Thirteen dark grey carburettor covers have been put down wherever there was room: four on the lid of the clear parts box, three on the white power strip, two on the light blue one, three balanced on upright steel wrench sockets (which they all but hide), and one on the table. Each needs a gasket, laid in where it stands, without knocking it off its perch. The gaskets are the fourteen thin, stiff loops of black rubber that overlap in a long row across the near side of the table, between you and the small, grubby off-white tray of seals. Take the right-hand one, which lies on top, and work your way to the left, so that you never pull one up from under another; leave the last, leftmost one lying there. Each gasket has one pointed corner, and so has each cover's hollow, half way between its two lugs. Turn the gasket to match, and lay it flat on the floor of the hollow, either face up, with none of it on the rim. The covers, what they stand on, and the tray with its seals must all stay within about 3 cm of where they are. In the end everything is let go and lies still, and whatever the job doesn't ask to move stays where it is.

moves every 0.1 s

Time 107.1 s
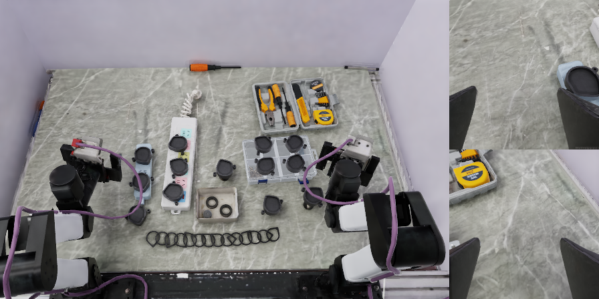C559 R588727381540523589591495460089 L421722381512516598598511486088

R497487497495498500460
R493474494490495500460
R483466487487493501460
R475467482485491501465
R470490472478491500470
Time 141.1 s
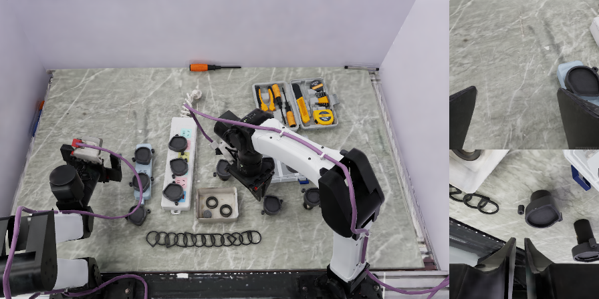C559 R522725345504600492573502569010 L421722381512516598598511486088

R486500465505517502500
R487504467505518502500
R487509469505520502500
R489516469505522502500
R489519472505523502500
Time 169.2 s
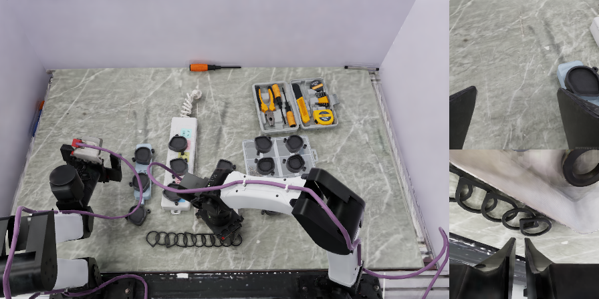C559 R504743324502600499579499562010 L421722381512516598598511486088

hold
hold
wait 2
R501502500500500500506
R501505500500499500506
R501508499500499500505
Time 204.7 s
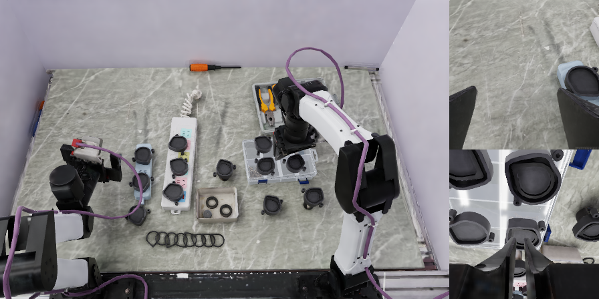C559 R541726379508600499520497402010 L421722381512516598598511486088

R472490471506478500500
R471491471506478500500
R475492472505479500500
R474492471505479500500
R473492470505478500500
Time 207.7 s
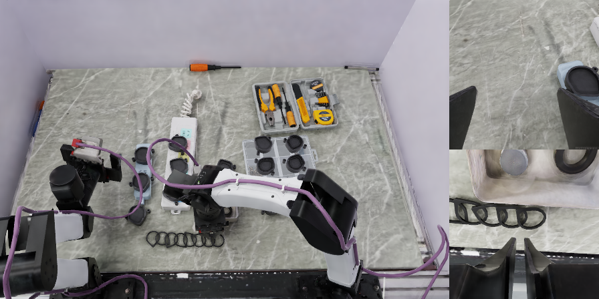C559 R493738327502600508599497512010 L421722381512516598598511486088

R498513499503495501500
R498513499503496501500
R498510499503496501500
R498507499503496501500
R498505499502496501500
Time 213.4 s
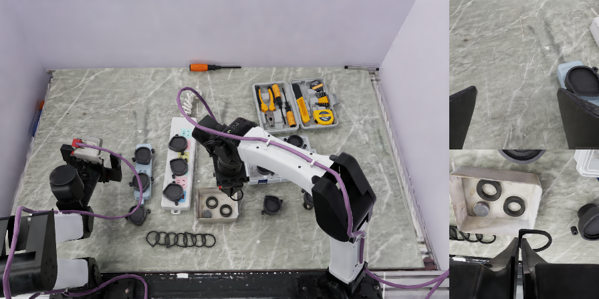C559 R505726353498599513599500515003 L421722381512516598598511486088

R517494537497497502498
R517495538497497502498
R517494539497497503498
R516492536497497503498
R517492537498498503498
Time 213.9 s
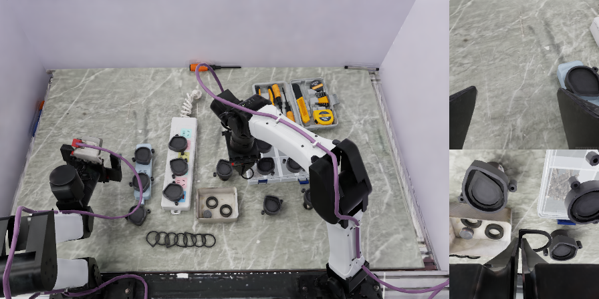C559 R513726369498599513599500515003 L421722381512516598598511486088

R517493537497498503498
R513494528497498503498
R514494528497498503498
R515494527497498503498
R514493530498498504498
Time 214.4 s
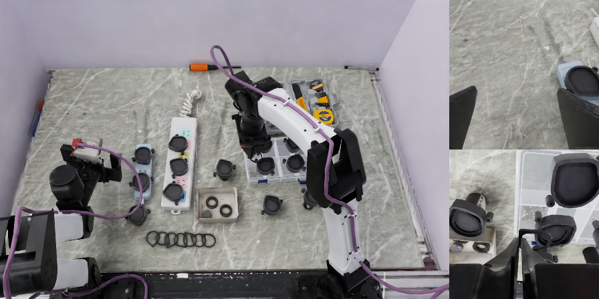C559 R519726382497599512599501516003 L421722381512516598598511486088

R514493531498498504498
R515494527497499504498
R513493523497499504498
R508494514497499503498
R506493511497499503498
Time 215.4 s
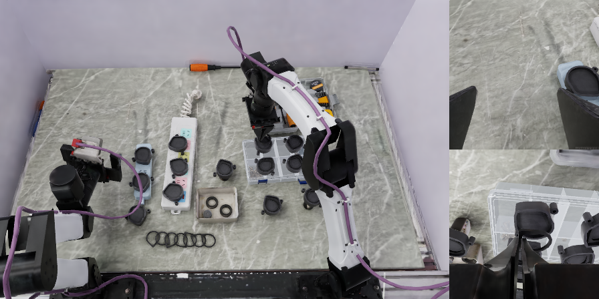C559 R526726395496599511598502517003 L421722381512516598598511486088

R500503501498500503498
R500506501498500503498
R500508501498501503498
R499507501498501503498
R499504502499501503498
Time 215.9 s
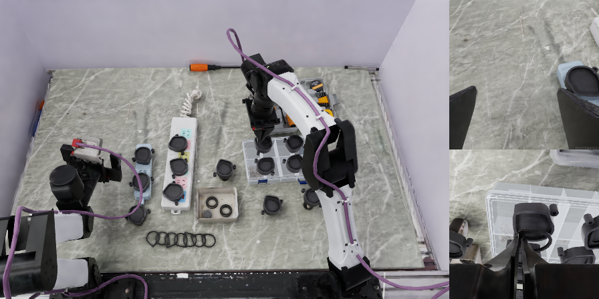C559 R526727394496599510598502518003 L421722381512516598598511486088

R499502502499501504498
R499501502499501504498
R499501501499501503498
R499500502499501503498
hold
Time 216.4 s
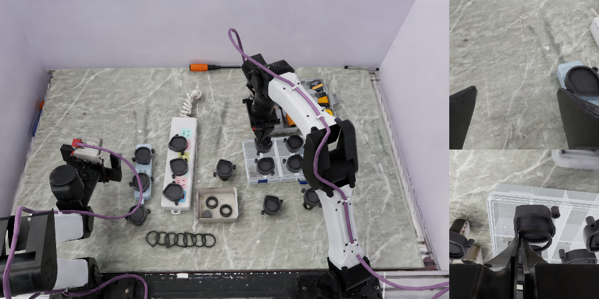C559 R526728395494599510598504517003 L421722381512516598598511486088

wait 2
R499498501
R499497501
R499497501
R500500501
R500503501500500499498
R500506501499500499498
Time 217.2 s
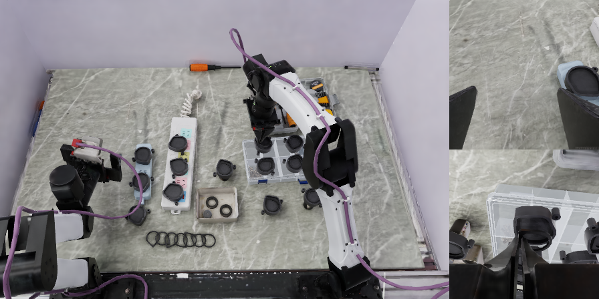C559 R526729395493599509598505517003 L421722381512516598598511486088

R500506501
R500505501
hold
hold
hold
R500498501
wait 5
R501502499499500500498
R501505499
R501505499
R501505499
R501505499
R501505499
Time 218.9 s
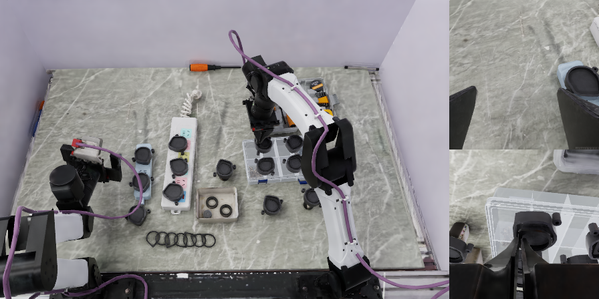C559 R526730395494599508598505517003 L421722381512516598598511486088

R501505498
R501505498
R502505498
R502504497
R502503497
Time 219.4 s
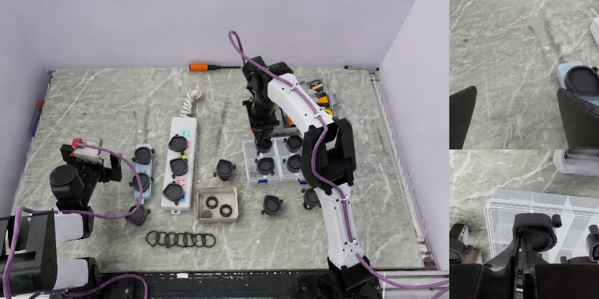C559 R526731395494600507598505517003 L421722381512516598598511486088

R501502498
hold
hold
hold
R500500500499500499514 L507492494495499500460
R500500500499500499508 L515485488491498499460
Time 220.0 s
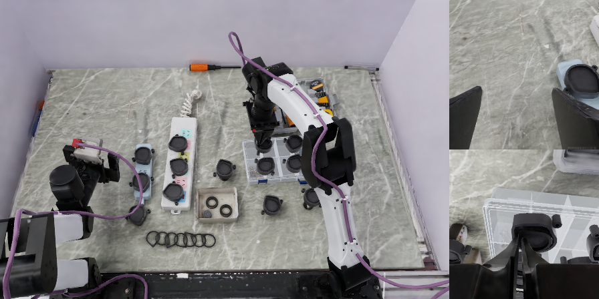C559 R526732395494600507599505517003 L421722380512517598598510486077

R500491500500500500506 L524483480487496499460
R499482501 L530489476483495499466
R499476501502500500500 L527509472477493498471
R501468500505501500500 L524523467473491498485
R503465497508502499500 L521524466473489499500
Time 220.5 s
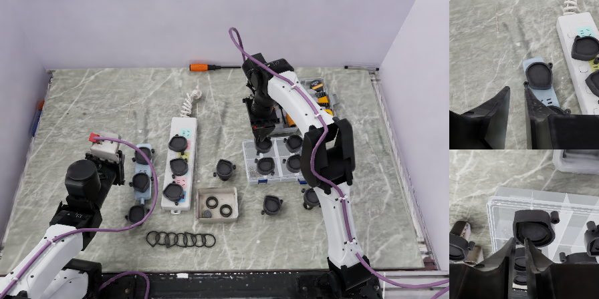C559 R526729396494600507598505517011 L435713373515526595598508483016

R505460495510504498500 L520518467476489500500
R515450493515506497500 L520511468478488500500
R523442494520508497500 L519508468479487501500
R527442494523508497500 L518506468481487501500
R533450497525509498500 L518507468481487501500
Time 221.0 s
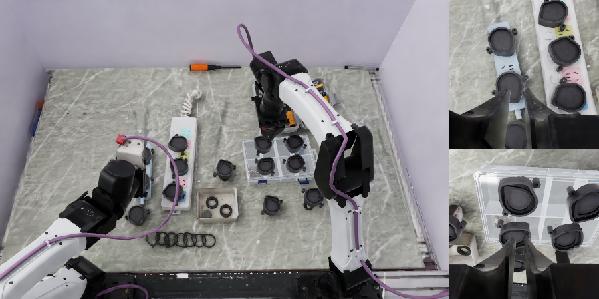C559 R532718390498598518599500513011 L451715361512550586599504484016

R538461498526509497500 L517508468481487502500
R543471498524510497500 L517507469482487502500
R545476501525510497500 L518505469483487502500
R544478503527509497500 L518504468484487502500
R543479503527508497500 L517503469484488502500
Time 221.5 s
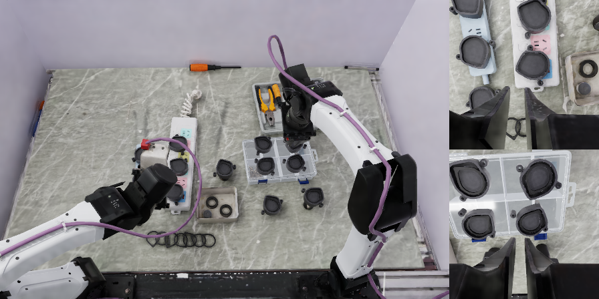C559 R547714384504594534600495504011 L462717350508566575599501489016

R543478503528508496500 L518502469484488502500
R544477505529508496500 L518502469484488503500
R542479505528507496500 L518502469485489503500
R543479504529508495500 L518504468484490503500
R544478504530508495500 L519506467482490503500
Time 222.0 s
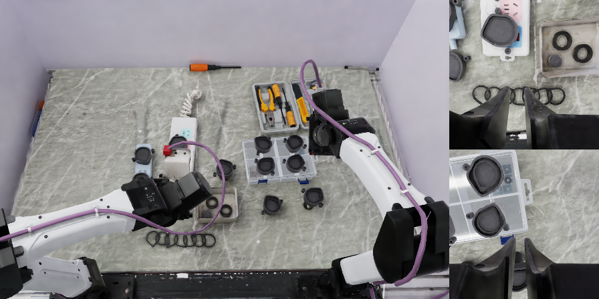C559 R565714377512583555599491492011 L476717339503579561600499497016

R535478506527507495500 L513506473484491503500
R536476506528508495500 L514512473482492503500
R536476507531508494500 L512517472480492503500
R538479502533510493500 L513522474477493502500
R540477501534511493500 L512526476475493502500
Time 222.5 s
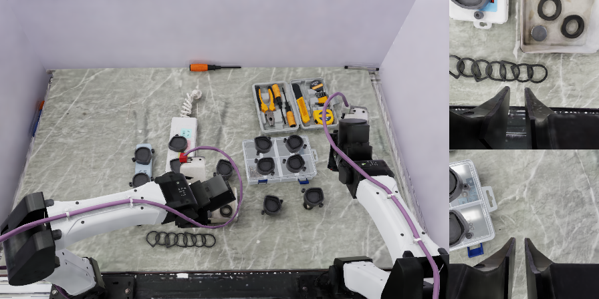C559 R579715372522567571597490480011 L485723331499591542600499504016

R535472506536511493500 L506528480475493501500
R533470508537511493500 L502527484475493501500
R530471508534510493500 L499525490478493501500
R528470507531509494500 L499522493480494500500
R520467509525507495500 L500514494486496500500
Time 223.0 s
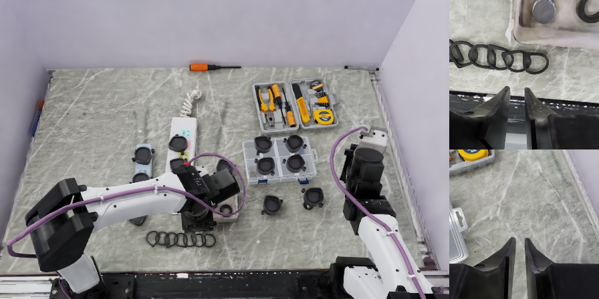C559 R590715370533544584594491467011 L487734327497598517599501512016

R512468510520505496500 L499512496492498500500
R506470510515503497500 L498512496495499501500
R504475508512502498500 L496514497497500502500
R503480505509502498500 L492514496497500504500
R503482504508502498500 L489515495497500505500
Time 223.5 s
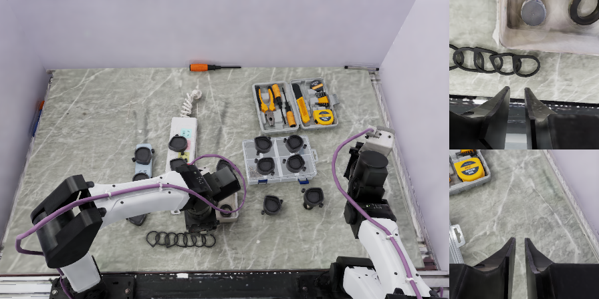C559 R592711372536535586593492464011 L489736327501599514599498513016

R503484503507502499500 L488515495497500505500
R501488503506501499500 L488517495497500505500
R500494502503500500500 L487518495497500506500
L487517495497500506500
R499502500 L488513495497500505500
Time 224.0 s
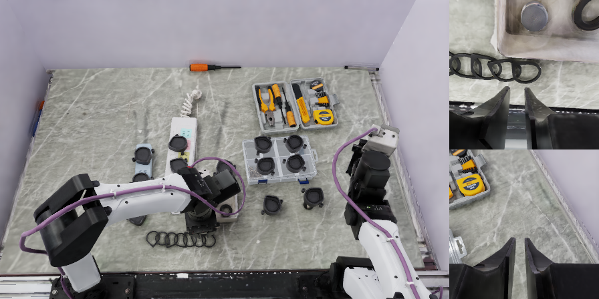C559 R593707373538529588592494462011 L489740327501599514599498513016

R499503499 L487510495497500505500
R499503499 L487508495497500505500
R499503499 L487507495497500506500
R499503499 L486507494497500506500
R499502500 L486507494497500506500
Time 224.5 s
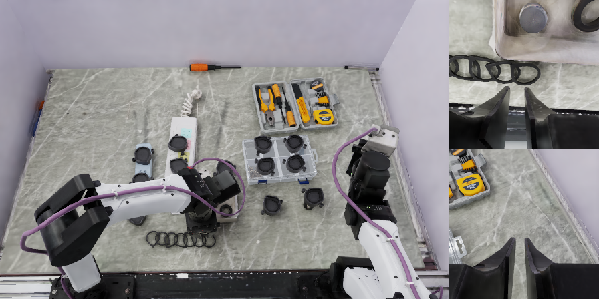C559 R593707372538529588592494462011 L489740327501599514599497513016

R499502500 L486507494497500506500
R499502500 L489505496497500505500
R499502500 L492502497498500504500
R499502500 L494500498
R499502500 L497499499
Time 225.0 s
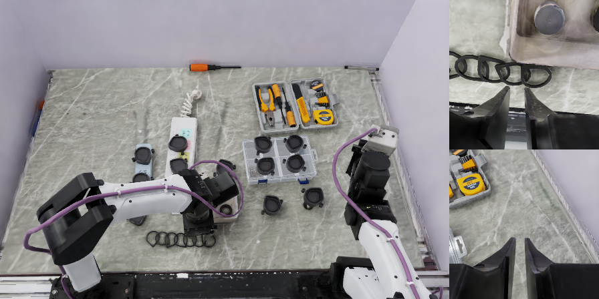C559 R592707373538529588592494462011 L487742326497599512599501514016

hold
hold
hold
L501499501
L501499501
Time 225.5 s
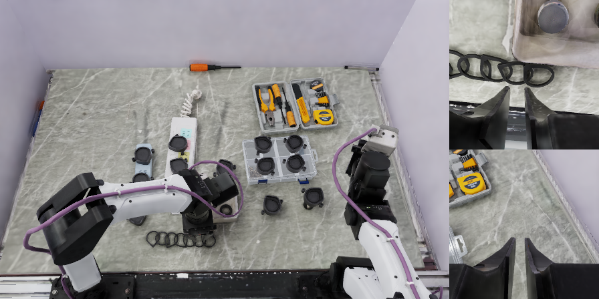C559 R592707372537529588593494463011 L486742326496599512599503513016

hold
L501499501
L502499501
L501499501
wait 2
L503503501
L505507501
L506509501
L506510501
L506511501
L506511501
L506512501
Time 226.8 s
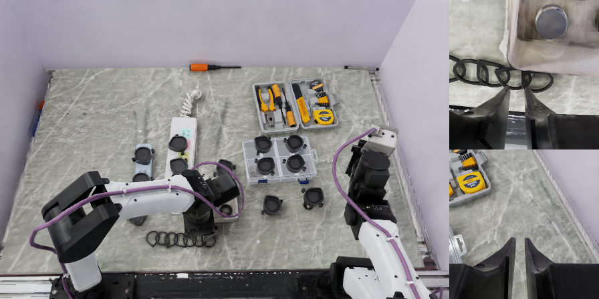C559 R592708372537530588593493463011 L487744326495599511599503513016

L504513500
L503511499
L502508499
L503506499
L502505499
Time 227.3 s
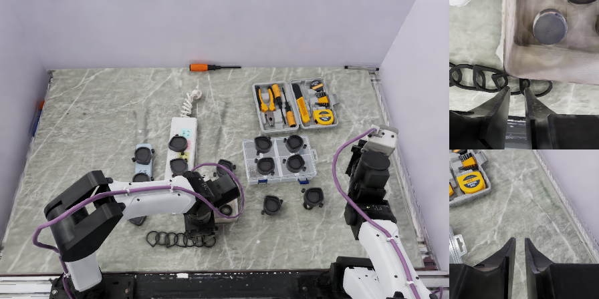C559 R592708372537530588593493463011 L487746326496599511599503513016

L502505499
L502506499
L502505499
L501504500
hold
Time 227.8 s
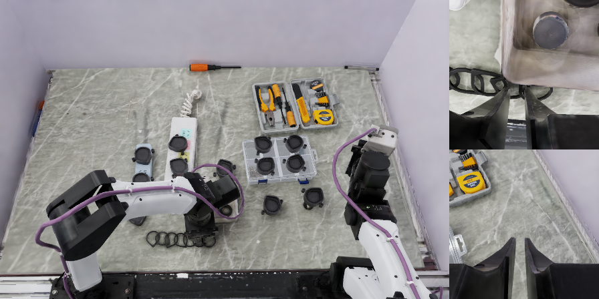C559 R592708372537530588593493463011 L487747326496599511599503513016

hold
hold
hold
hold
L500500499500499500484
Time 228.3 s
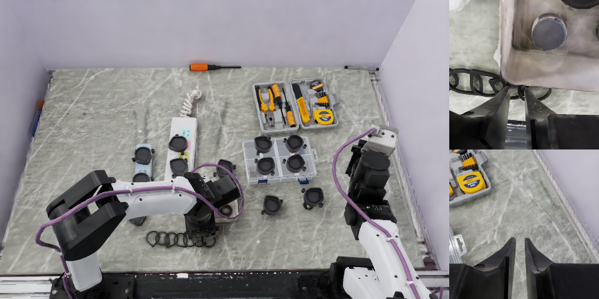C559 R592708372537530588593493463011 L488747327496599512599502514012

L500500499500500500484
L500500499500500500491
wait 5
L500488500500500499498
L501477501501500498498
L501464503
L502452506501499498498
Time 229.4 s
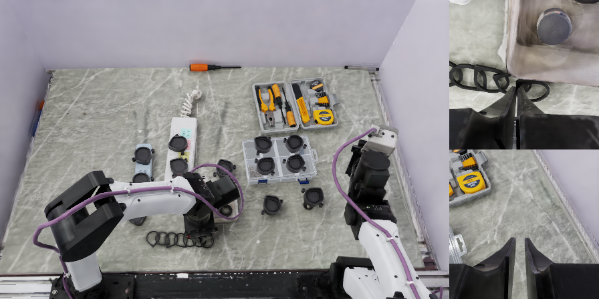C559 R592708372537530588593493463011 L487745326495599511599503514003

L499441520501498498498
L493437531
L483449539500498501498
L475461542
L475472537
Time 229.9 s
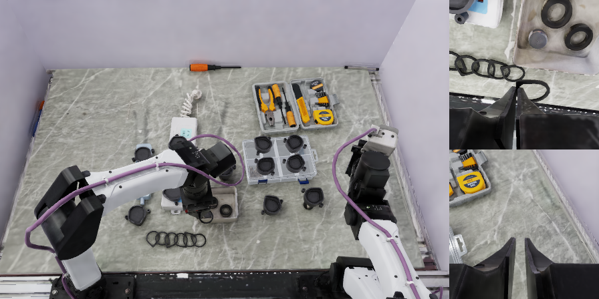C559 R592708372537530588593493463011 L485729338496599513598501519003

L476481537499502503498
L478487540499503503498
L480492539499503502498
L480493541500502502498
L480492543
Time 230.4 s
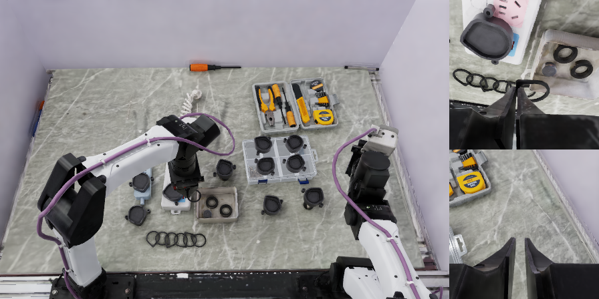C559 R592708372537530588593493463011 L478728352493599511598505521003

L486491536501503501498
L485491536500502501498
L484492535500502502498
L484491538
L481492537500501502498
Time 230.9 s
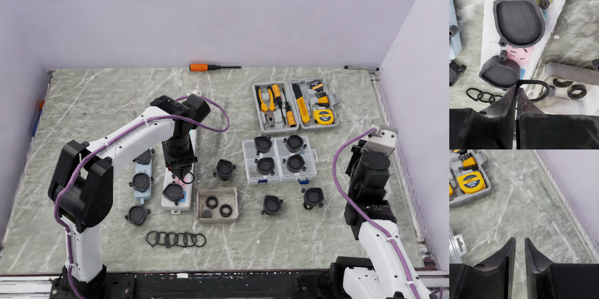C559 R592708372537530588593493463011 L473728365491599511597506522003

L482492533500501502498
L484491529500501502498
L488491520
L489491518500501502498
L489492516
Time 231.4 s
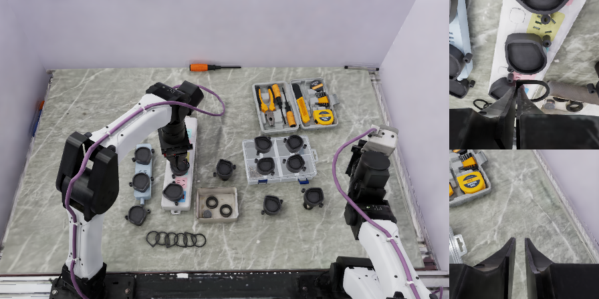C559 R592708372537530588593493463011 L469728373489599510597508523003

L490492517
L490493514
L492495511
L494497508
L495500506
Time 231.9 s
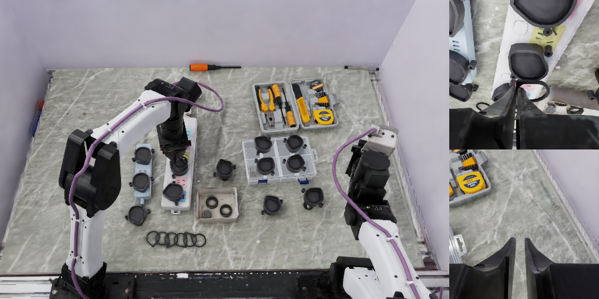C559 R592708372537530588593493463011 L468728376488599510597509523003

L495503506
L495505505
L494505505
L494504504
L494502505
L495501505
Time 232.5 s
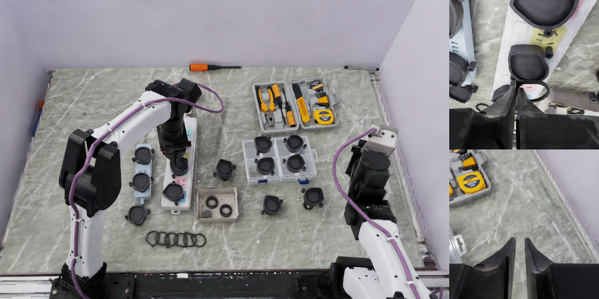C559 R592708372537530588593493463011 L468729376488599510597509523003

L495501505
L495501505
L495501505
L496500504
L499500502
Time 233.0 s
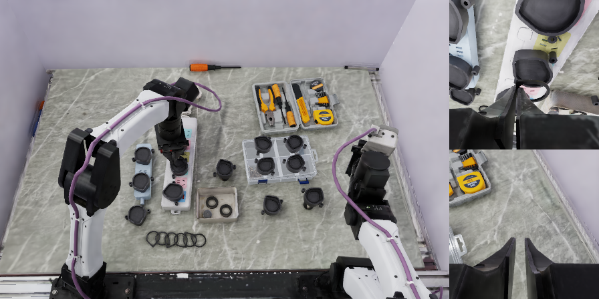C559 R592708372537530588593493463011 L467729377488599510597509523003

hold
L502498501
L502498501
L502498500
L502498500
L501498500
L501498501
L501498500
L501498500
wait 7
L501502501500500500498
L501506501499499501498
L501508501
L500511501498499501498
L500513500497500501498
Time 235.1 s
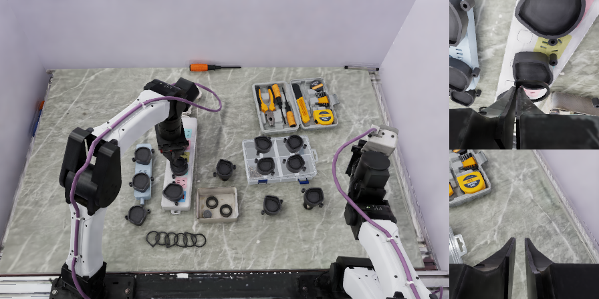C559 R592708372537530588593493463011 L466731377488599509597510522003

L500515500497500502498
L501512501
L501509501
L500505502
L500503502
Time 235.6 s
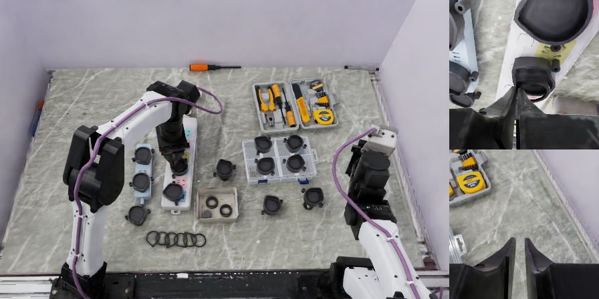C559 R592708372537530588593493463011 L466733377486599507597512522003

L500503502
L501503502
L501503502
L501502501
L500502501
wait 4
L500503499
L501506498499500500498
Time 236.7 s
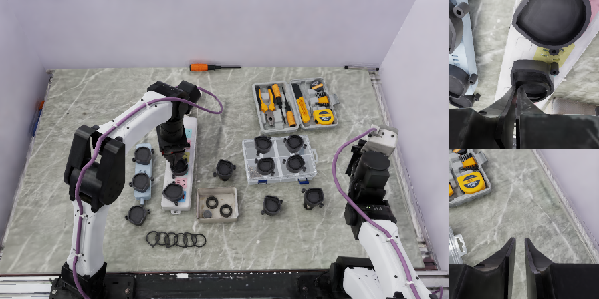C559 R592708372537530588593493463011 L466734377486599507597512522003

L500507498498499501498
L500507497
L499505496
L499503497
L499503497
L499503497
L499503497
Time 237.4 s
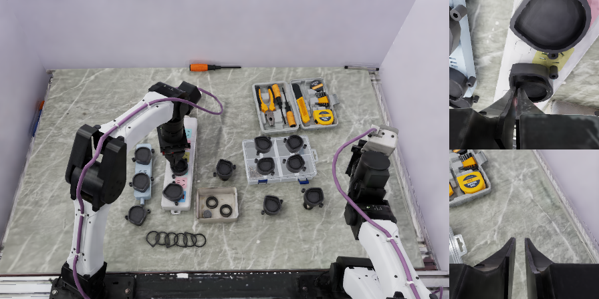C559 R592708372537530588593493463011 L467735378486599507597512522002

L499503497
L499503497
L499502497
L499502497
L499502497
L499502497
L499502497
L499502498
L499502498
L499502498
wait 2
L500497498500501499498
L500494498501501499498
L500494498
L500494498
L500494498
L500494498
L500494498
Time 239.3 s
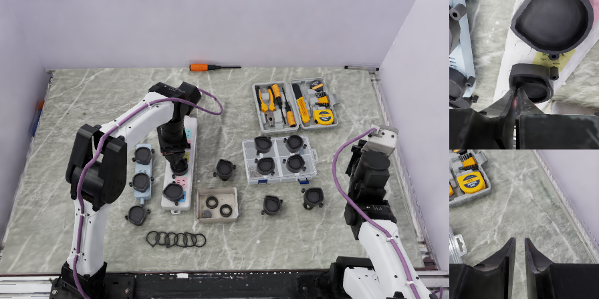C559 R592708372537530588593493463011 L467736377486599506596513523002

L500494499
L501494499
L501494501
L502492503503500498498
L503492503503500498498
